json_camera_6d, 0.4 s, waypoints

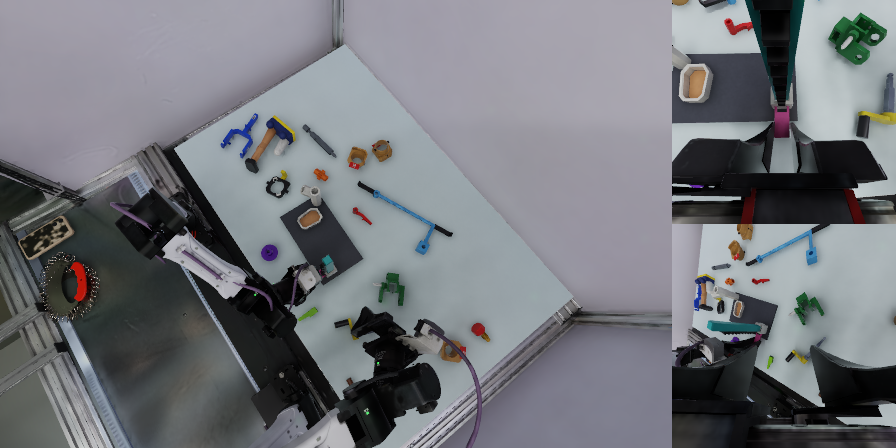R 101 221 729, 19 -59 78, 74 61 28, 85. L -64 153 904, 73 -31 61, 54 81 -22, 24. Camera 955, 0 -26 -97
{"right": {"position": [0.101, 0.221, 0.729], "rotation": [0.646, -0.525, -0.554, 0.739, 0.611, 0.283], "gripper": 0.085}, "left": {"position": [-0.064, 0.153, 0.904], "rotation": [0.425, -0.493, -0.760, 0.539, 0.812, -0.225], "gripper": 0.024}}

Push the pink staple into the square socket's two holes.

{"right": {"position": [0.101, 0.221, 0.729], "rotation": [0.645, -0.526, -0.553, 0.740, 0.611, 0.282], "gripper": 0.085}, "left": {"position": [-0.050, 0.140, 0.902], "rotation": [0.379, -0.507, -0.774, 0.565, 0.789, -0.240], "gripper": 0.012}}
